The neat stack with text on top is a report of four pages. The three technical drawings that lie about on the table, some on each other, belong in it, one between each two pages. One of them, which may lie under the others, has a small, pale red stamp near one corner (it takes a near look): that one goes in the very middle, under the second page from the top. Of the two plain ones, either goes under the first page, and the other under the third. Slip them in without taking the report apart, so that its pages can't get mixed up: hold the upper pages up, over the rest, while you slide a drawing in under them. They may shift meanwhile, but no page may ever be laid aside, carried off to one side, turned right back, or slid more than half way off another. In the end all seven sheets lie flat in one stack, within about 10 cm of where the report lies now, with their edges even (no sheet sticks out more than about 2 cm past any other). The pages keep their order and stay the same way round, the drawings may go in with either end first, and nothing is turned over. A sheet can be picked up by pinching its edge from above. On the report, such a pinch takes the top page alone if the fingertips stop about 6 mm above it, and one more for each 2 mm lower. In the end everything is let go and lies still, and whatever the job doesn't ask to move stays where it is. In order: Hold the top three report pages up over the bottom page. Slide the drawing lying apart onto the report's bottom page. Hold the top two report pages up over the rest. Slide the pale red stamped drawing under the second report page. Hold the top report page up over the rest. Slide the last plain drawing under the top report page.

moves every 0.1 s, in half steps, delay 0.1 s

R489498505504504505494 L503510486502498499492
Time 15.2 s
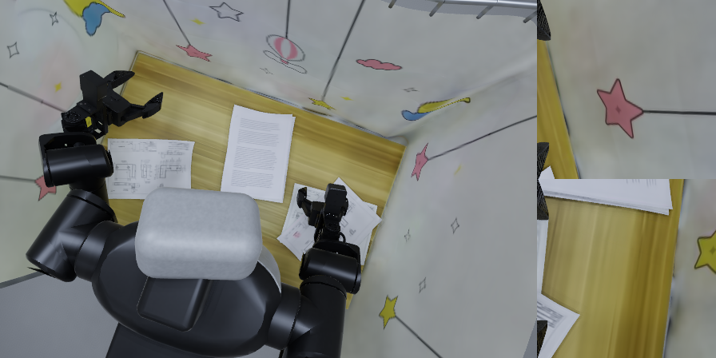C586 R546761256509583555598501481092e520709148 L425725330547557568582502442093e394717214

R480496508506510510494 L507520474502496499492
R466496512511516517482 L509536453501494497478
R461492516515520520485 L512542443503494497481
R470498506509516516489e472484485 L508538451500496496486e498458406
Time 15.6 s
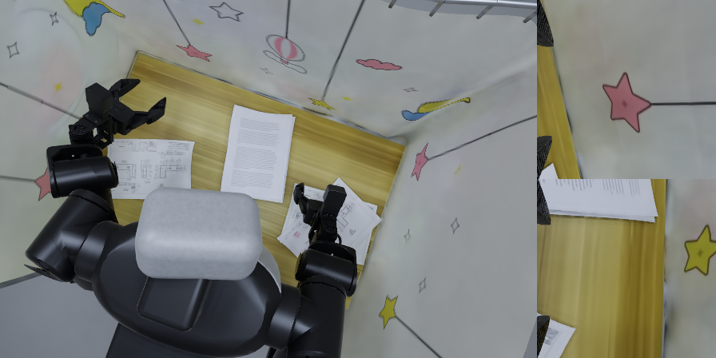C586 R541760259507580560596511474082e513707148 L426728325545554571583503444079e398715203

R474500504506516515483 L505538448499494498480e469442413
R468496511511520517487 L503540445502492499484
R473500507509514516490 L505540448497496499488
R458506508503508518481 L506542450493494499485e478448451
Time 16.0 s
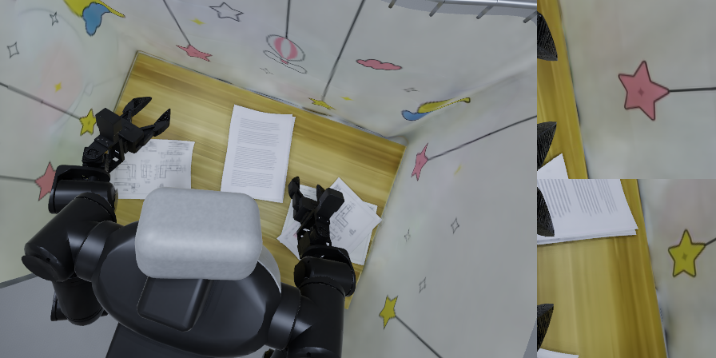C586 R534758262505575566590525465064e509704144 L428735315544552574585502448057e395704185

R445498524504510520483e508504503 L508538451493492499488e477446453
R446496526504508520487 L509540449491494499491
R445502529495494515487 L510538451488494498490
R441502535488484513491e533556571 L510538451484490498492e486464476
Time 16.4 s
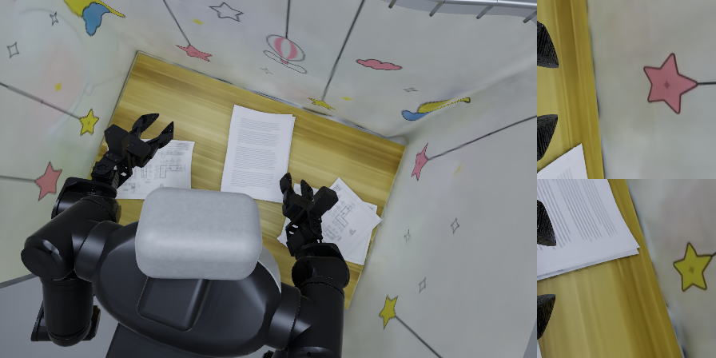C586 R524759265498575566584537461046e510705146 L429742307540555574588499452044e392695176

R448494543491484510493e539554575 L510534455485490500495e480468482
R461500542489478505495 L512532454483492500500
R453504539483472505500 L511536448478490498500
R461498548483470505500e555548631 L510534451476486499500e500494496
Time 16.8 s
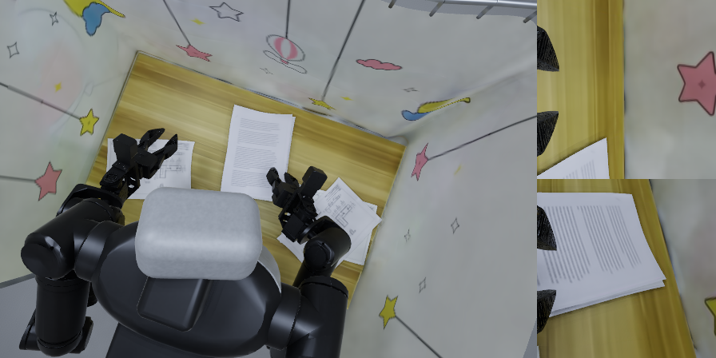C586 R511759271483581556587539469038e516715162 L431749297535563569591494460038e391690173

R464502545484470502500e567532622 L510530455476486499500e497502503
R464506538483468500500 L510528455477490501500
R460508534480466499500 L509526458477488501500
R460510535478466498500e613486607 L511526457477488503500
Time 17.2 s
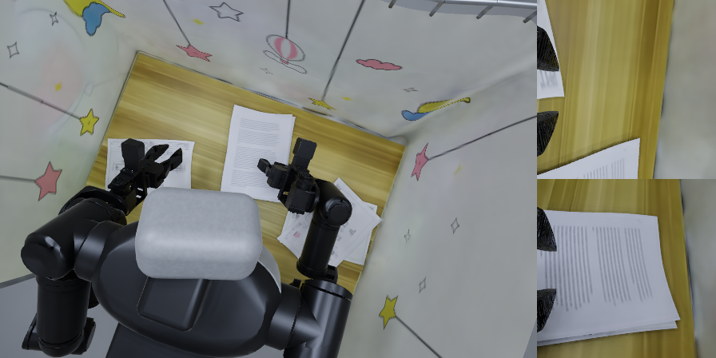C586 R504760278471587540591538483037e529721186 L432757287528575559595488471038e392690173

R458510534477466496500e602474614 L509528458478488505500
R457514533477468492500 L511528452476488505500
R450516536477470492500 L508530451477490507500
R447520539478476489500 L503528455480492508500
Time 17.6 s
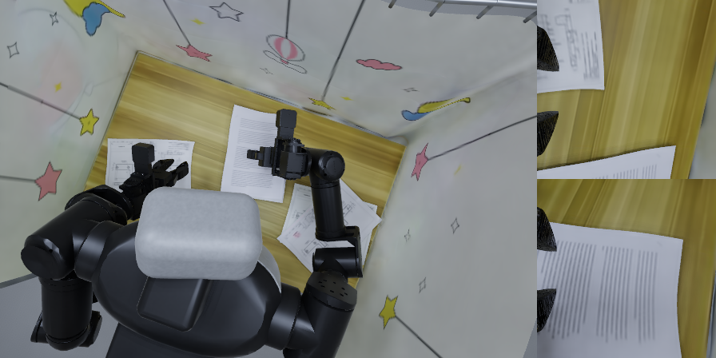C586 R494762284466592518594535498037e545716208 L434763276521586547597487481038e394694175

R449524540479482485500 L506526457480492508500e497514514
R454518530484486487500e490454597 L506520467485494506500
R457524528490500480500 L505524464486494508500
R461530527493510473500 L505526455482492509500
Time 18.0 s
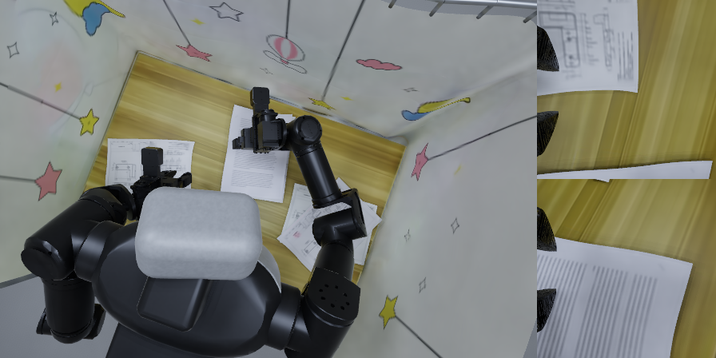C586 R484767291473596502596527503037e544708229 L434768268513592537599491488038e394697178

R458522513494508481500 L510520461485496506500e496508510
R475520512498508484500 L508518471487496505500e496508510
R481520512500510483500e486486523 L505518470487496505500
R477516507498510486500e488484524 L507516474489498505500
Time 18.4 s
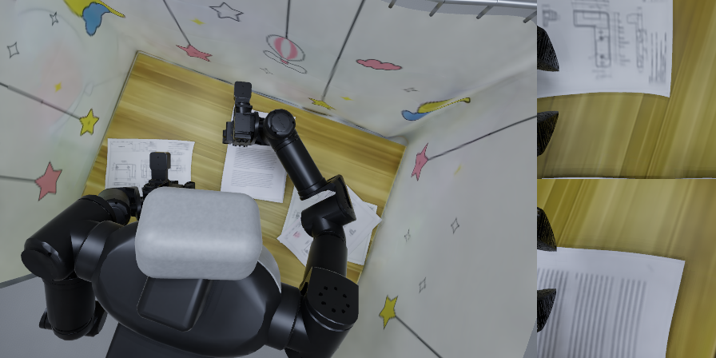C586 R478771295487599500599513494037e537706236 L435772260506596527600495493038e395699179

R483514507499506487500 L506512478491498504500
R489512505500504489500 L506510483494498502500e480500508
R491508506499504492500 L505508485494498502500e468498511
R493506505500504494500e506482519 L501508482495500504500
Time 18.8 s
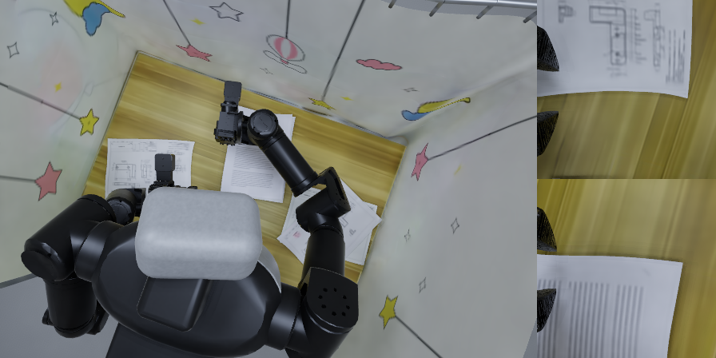C586 R474774296495600500599505489037e534703239 L436774256504598522600497495038e395700180

R493506505500504496500e511478521 L502508488497500503500
R499506503501502493500 L504506490496498502500e471500514
R497506503500502494500 L502506488494498502500e463500520
R493506503500504494500 L499506487
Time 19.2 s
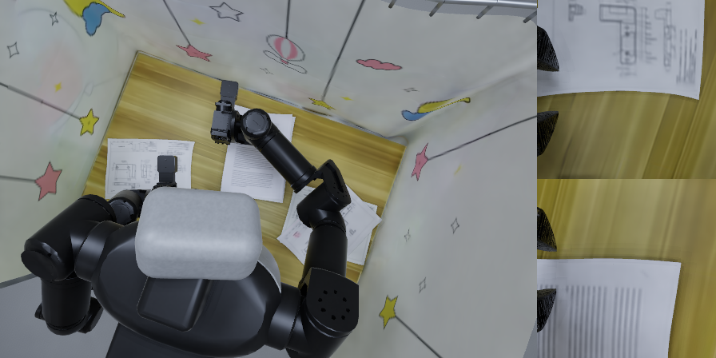C586 R473775297498600500599502486037e535701242 L437775254501598519600499497038e391699182

R495504504 L501504493
Le477498513
Re507492506 Le477500513
Re507494506
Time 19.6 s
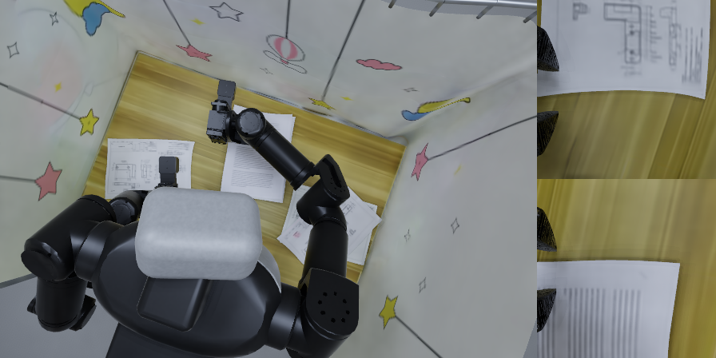C586 R472776297500600500599500485037e534699244 L437775253501598518600499496038e387699184

R504500500
hold
hold
hold
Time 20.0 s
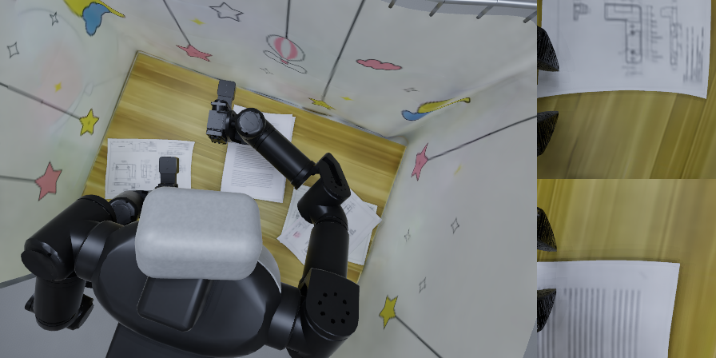C586 R472776297500600500599500485037e535698245 L437776253501598518600500496038e386699184

hold
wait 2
R498504501 L500504500
R498508501 L500508500
R500512500 L500510500502500499500e467492515
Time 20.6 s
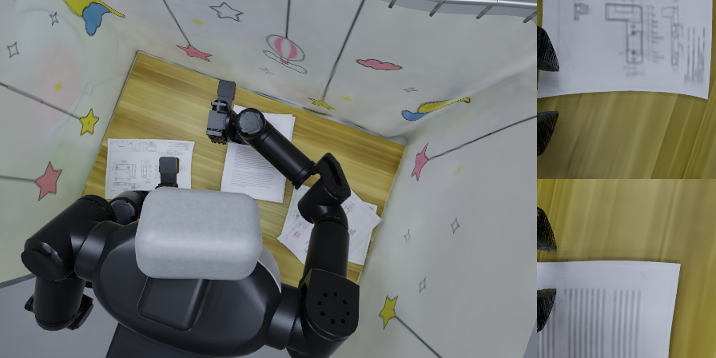C586 R472776297500600500599500485037e535698245 L437776253501598518600500496038e385699185

R500510500e511478517 L500508500e458488519
R499510498e513472523 L500508494503502501500
R508510503 L500508496
R503512501 L502508495e480492508
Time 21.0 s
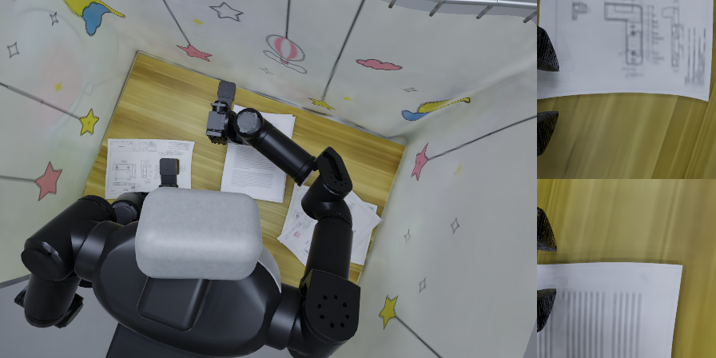C586 R471778297500600500599500484037e536695248 L436778253501598520600500496038e380697187

R500510500 L500508500502500499500e477492512
R500510500e503482514 L501508497504502500500
R500512500e505478517 L501508497
R505512502 L502508495
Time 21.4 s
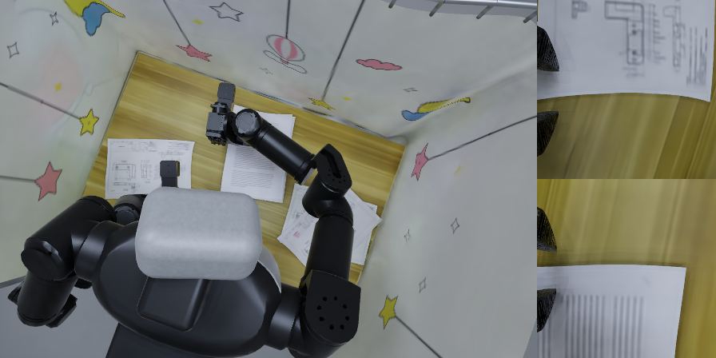C586 R471780297499600500599501484037e536693249 L436779252501598521600500496038e377696188

R503510501 L500508500502500499500e486494508
R500508500 L500508500e483492507
R500506500 L501510497504502500500
R500506500e502486510 L501510497
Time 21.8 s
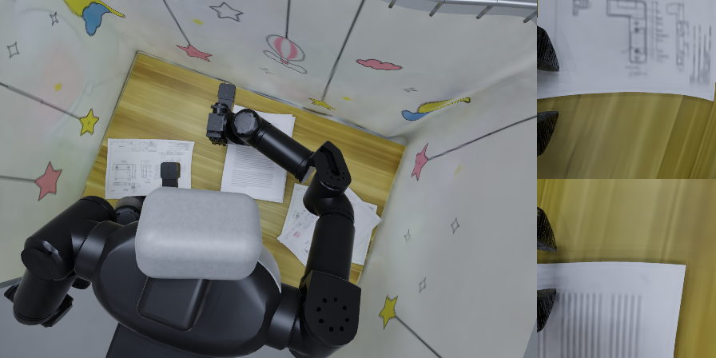C586 R471782297500600500599500485037e536692250 L436781252501597523600500496038e376695188

R500504500e503484512 L501508493
R505504502
R500508500
R500510500 Le489498509
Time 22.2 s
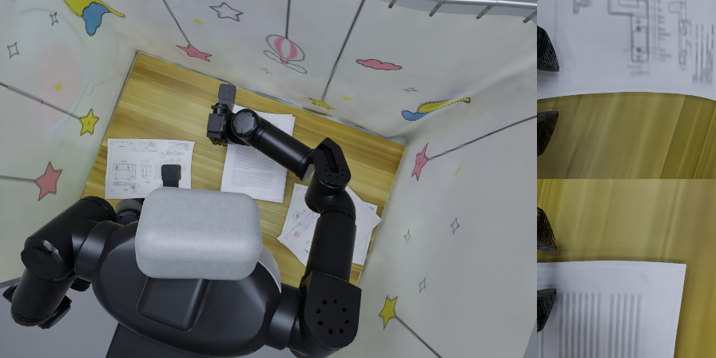C586 R471783297500600500599500485037e536690251 L436782252501597524600500496038e375694188

R500510500 Le489498509
R499510498
R500500500 L500500500
R500500500
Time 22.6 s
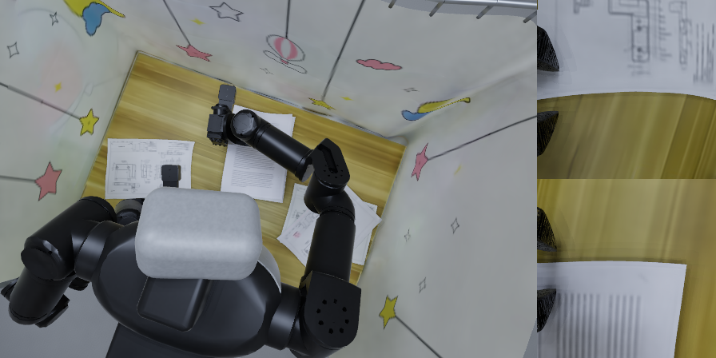C586 R471784298500600501599500485037e536690251 L436782251501597524600500496038e374694189

hold
hold
hold
R500498500 L500504500
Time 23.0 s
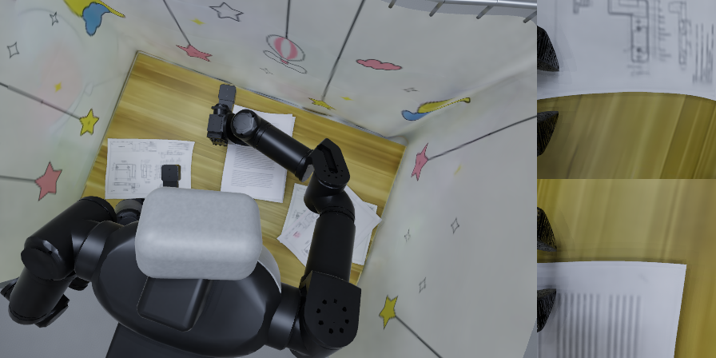C586 R471784298500600500599500485037e536691251 L436782252501597524600500496038e374694189

R499496498 L502508499
R497494499 L503508501
R497496499500498500474 L501506502
R498496501501500502474 L501506502
R498498501501500502480 L501506502
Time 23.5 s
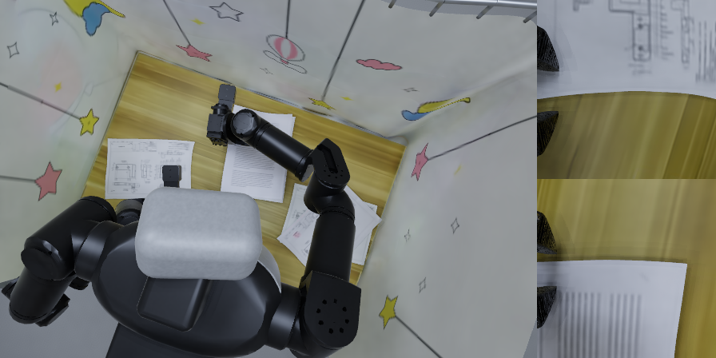C586 R472783297501600500599500485025e536690251 L436784251501597524600500496038e374694189

R498498501500500500493e501486508 L501504502
Re502486510 L501504502
R501496502 L501504502
L500504500
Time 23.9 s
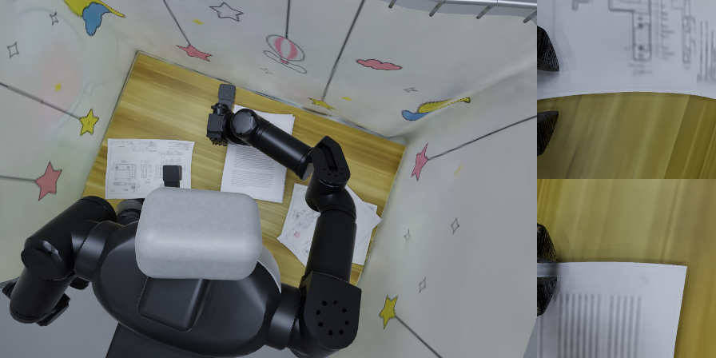C586 R471783297500600500599500485012e536689252 L436785252501597524600500496038e374695189

L501504502
L502506499
L502506499
L500500500
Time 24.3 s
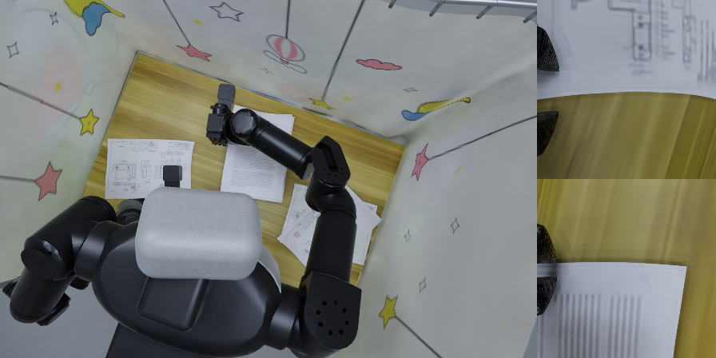C586 R471783298500600500599500485012e536689252 L436785252501597524600500496038e374695189

hold
hold
L500496500
L499496498
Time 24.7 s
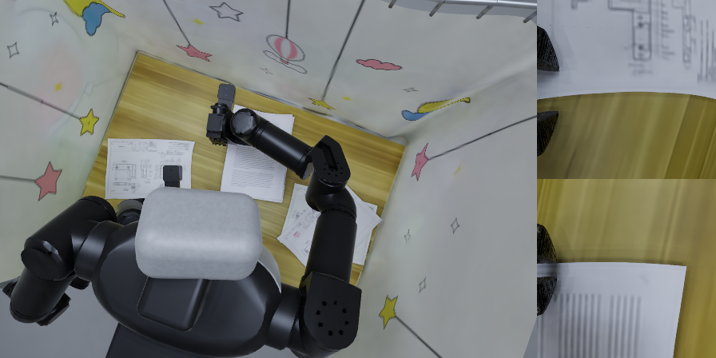C586 R471782298500600500599500485012e536689252 L436785252501597524600500496038e374695189

L497496499
R500500500500500500488
R500500500500500500488
R500500500500500500492
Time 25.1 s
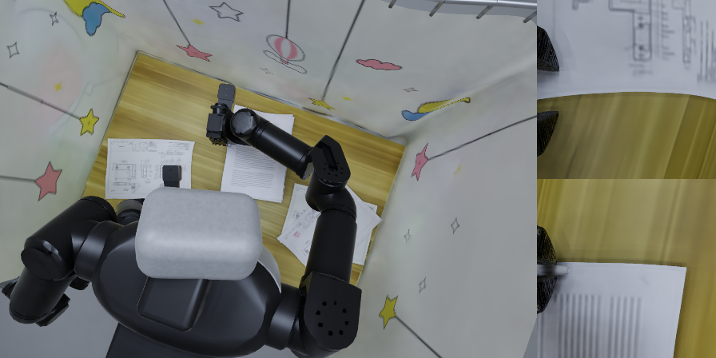C586 R471782298500600500599500485009e536689252 L436785252501597524600500496038e374695189

R500500500500500500492
R500500500500500500492
R498486501
R498470501
R499438503
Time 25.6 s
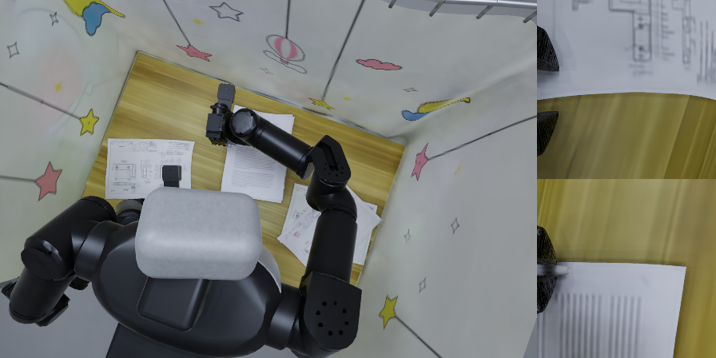C586 R471781297501600500599499485009e537688252 L436785252501597524600500496038e374694189

R502416504
R508404503
R516404502e545452514
R530408501e553444513
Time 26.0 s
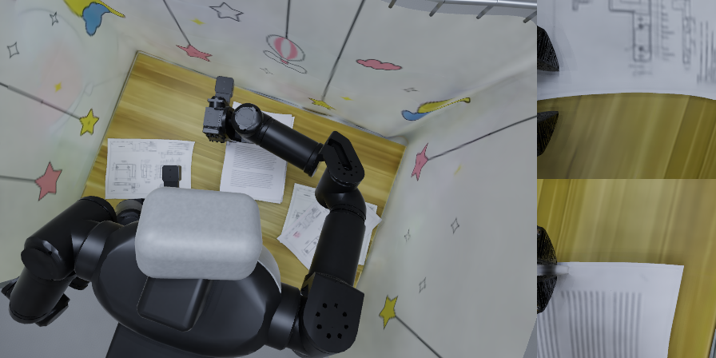C586 R472765296500600499599500485009e543684254 L436785252501597524600500496038e374694189

R544410502
R548426500
R541434501
R534454499e540446503
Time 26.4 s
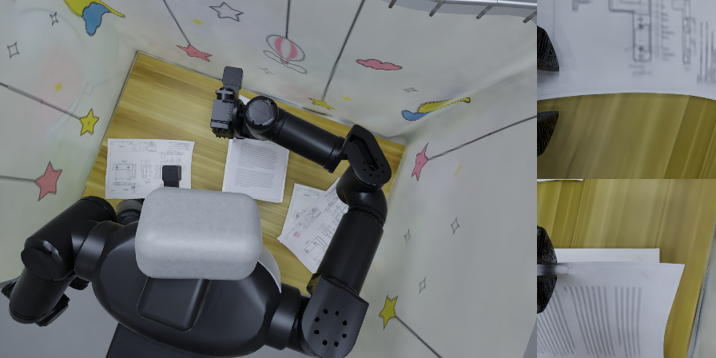C586 R480749296501600500599499485009e553675255 L436785252501597524600500496038e374694189

R525466498e533442506
R520484502
R509496501
hold
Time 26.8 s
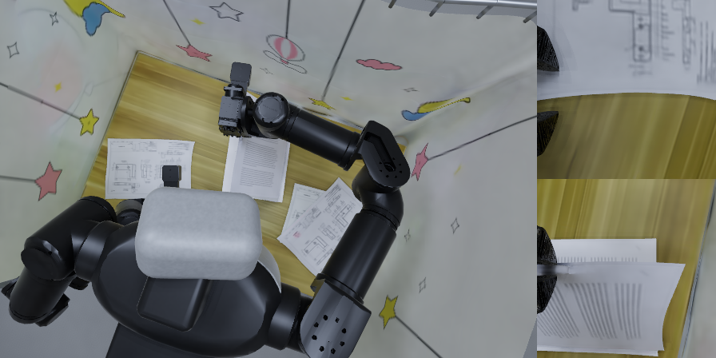C586 R485743296500600500599500485009e559667255 L436785252501597524600500496038e374694189

hold
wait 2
L503498501
L503494503
L503494503502500499462
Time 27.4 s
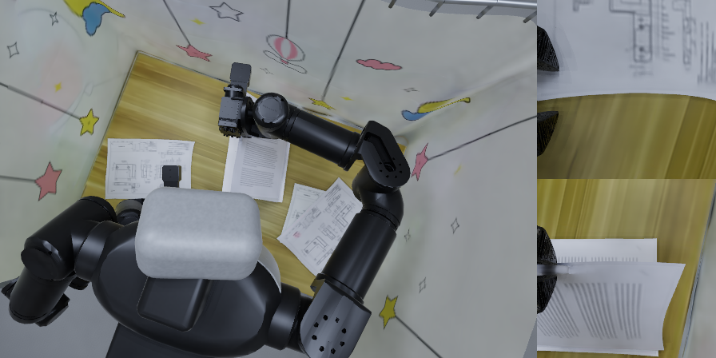C586 R485743295500600500599500485009e559667255 L436784251501597524600500496038e374694189

L503498503502500499462
L503500501500500500472
L504500498500500500491
L504500500500498500492
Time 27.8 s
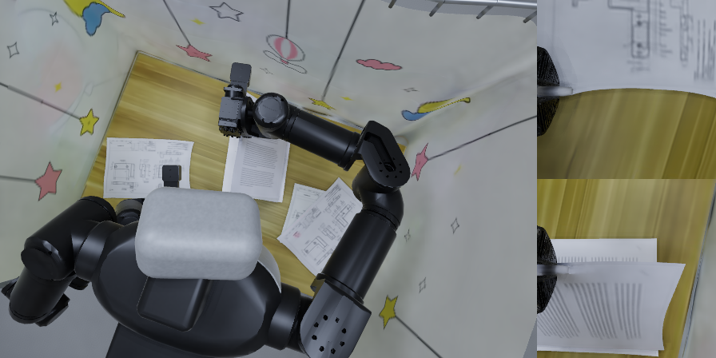C586 R485743295500600500599500485009e559667255 L436784252500597524600501496009e374694189

L504500498500498500492
L503492501506502500492
L501484502513504499492
L503476497514516498492
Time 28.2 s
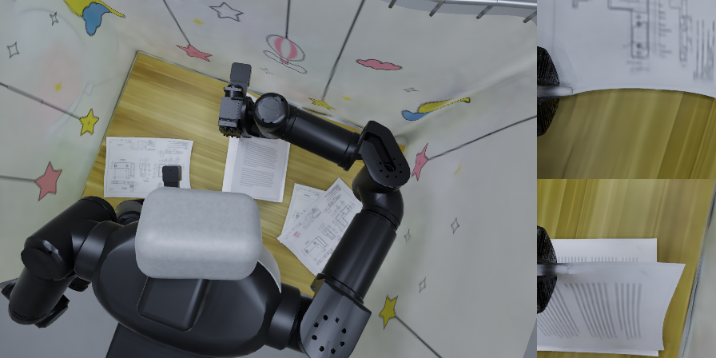C586 R485743295500600500599500485009e559667255 L436783253500596528600501496009e373693189

L506474493516528498492
L507484495510536498492
L508496493500538500492
L506498504500538500492
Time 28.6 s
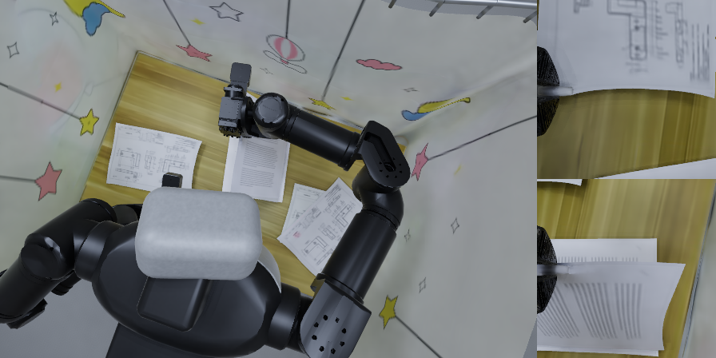C586 R485743295500600500599500485009e559667255 L438779252508594534597500476009e365687192

L507496512502538499492
L507498508503538501492
L510498509503538501492
L513498506502538499492
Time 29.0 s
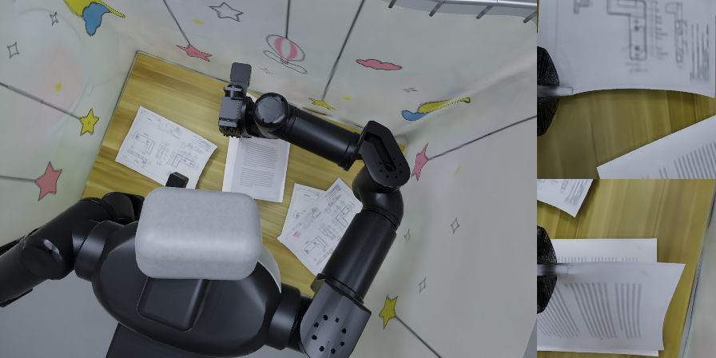C586 R485743295500600500599500485009e559667255 L439779252517594531587500450009e358687204

L516498507502538499492
L515498505501538502492
L517498506500538500492
L519500505498538501492
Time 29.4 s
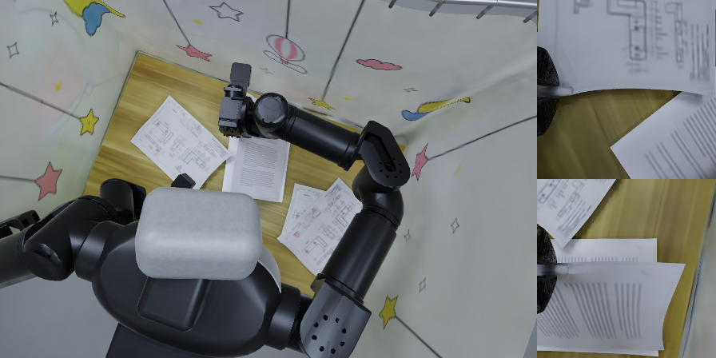C586 R485743295500600500599500485009e559667255 L442779252525594524570500429009e355688217

L517504506500538504492
L522504506498536505492e522536554
L524504505499538507492e528538558
L529502508500536504492
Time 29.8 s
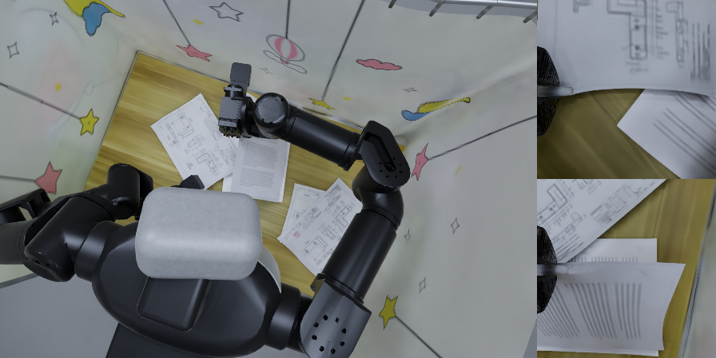C586 R485743295500600500599500485009e559667255 L445780252527595515548500413009e357693229

L532502504498536505492
L530504505498538505492
L537502506500538504492e542524582
L535502505502538506492
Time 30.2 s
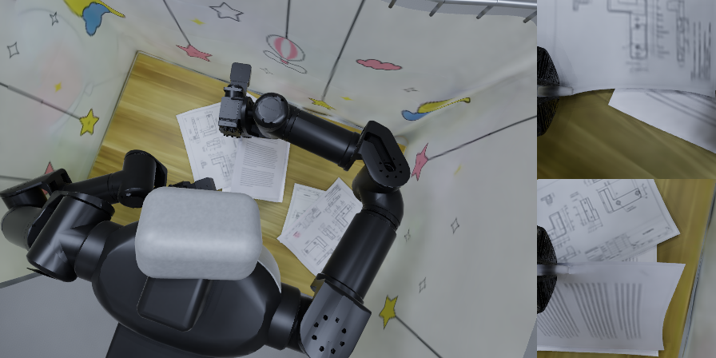C586 R485743295500600500599500485009e559667255 L451781252526596505524499403009e365700241

L534504504502538506492
L543502500501538502492
L546500501500538500492e549492594
L544498502502528499492e547496574
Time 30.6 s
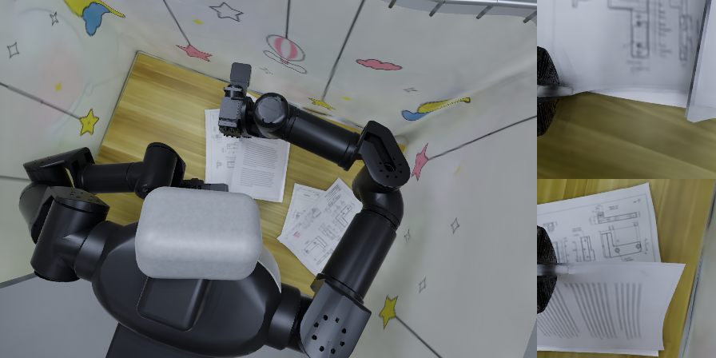C586 R485743295500600500599500485009e559667255 L458782251523597499497499400009e374703256

L536500503502516499492
L533500495500508500492
L525500498500506500492
L523500504
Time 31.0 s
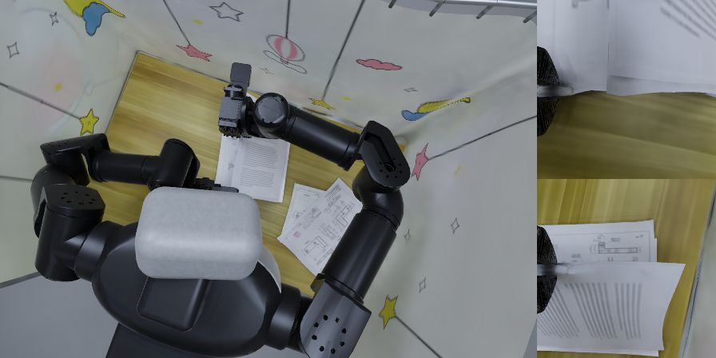C586 R485743295500600500599500485009e559667255 L464782251523597497487500401009e382703265

L518500501
L515500500e516496519
L513500501e515494522
L512502504
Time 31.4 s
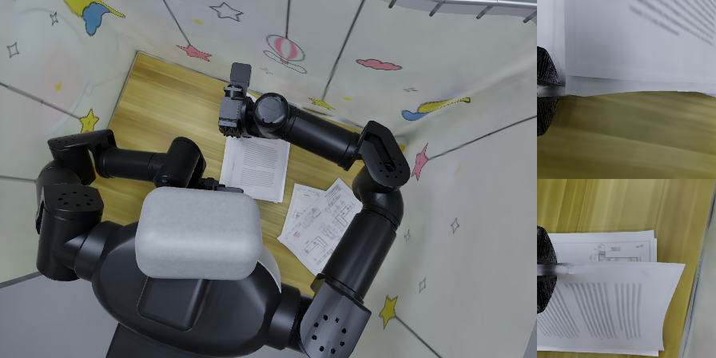C586 R485743295500600500599500485009e559667255 L467782251523597496486499401009e385704268

L515500500
L513500499
L509500501e508490519
L504500500e504488520
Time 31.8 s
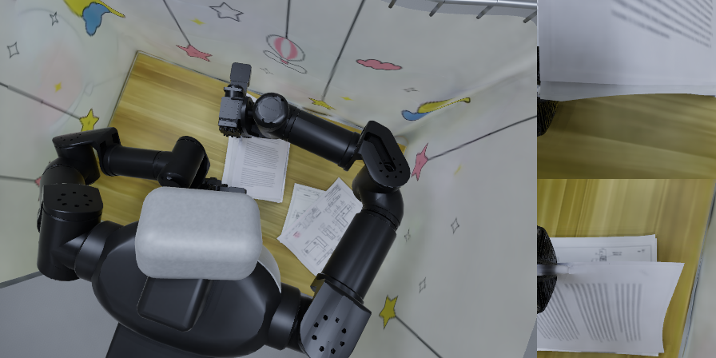C586 R485743295500600500599500485009e559667255 L469782251523597496485500401009e387704269

L498500505
L497500503
hold
hold
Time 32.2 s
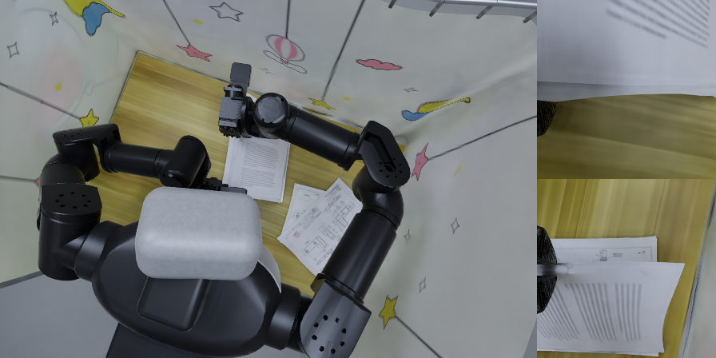C586 R485743295500600500599500485009e559667255 L469782251523597497485500401009e388703272

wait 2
L500500500500502500520
L500500500500502500520
L500500500500500500517
L500500500500500500507
